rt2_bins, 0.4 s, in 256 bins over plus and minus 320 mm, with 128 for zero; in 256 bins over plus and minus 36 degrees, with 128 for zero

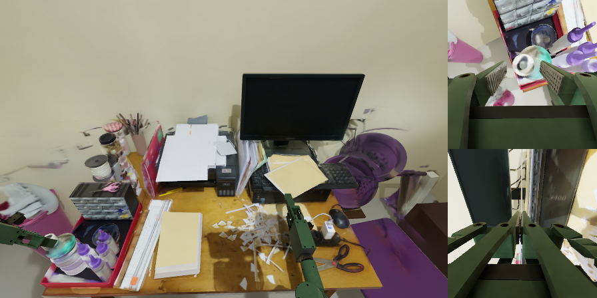R 619 -243 151, 100 0 0, 0 0 -100, 1. L 451 563 166, 32 -11 -94, -31 -95 0, 63. Base. Camera 110 0 802, 78 0 -63, 0 -100 0

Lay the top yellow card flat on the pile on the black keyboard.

0 137 128 127 128 129 128 255 130 127 122 128 128 128 83 128 128 128
